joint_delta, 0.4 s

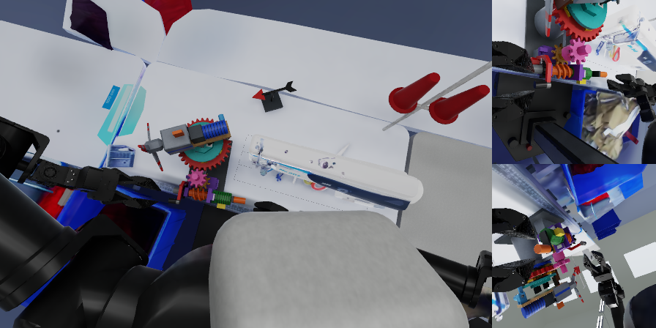R joints -40 -60 104 -114 42 -14 -27, 173 28 134, 15 98 -10, 42 3 91, 31. L joints 44 133 -50 -109 27 -61 9, 135 324 168, 3 -72 -69, -99 -10 5, 27. Camera 149 58 863, 20 5 -98, 24 -97 0

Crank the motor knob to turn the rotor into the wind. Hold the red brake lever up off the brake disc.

R499497501500501498498501 L499501498503499497500501
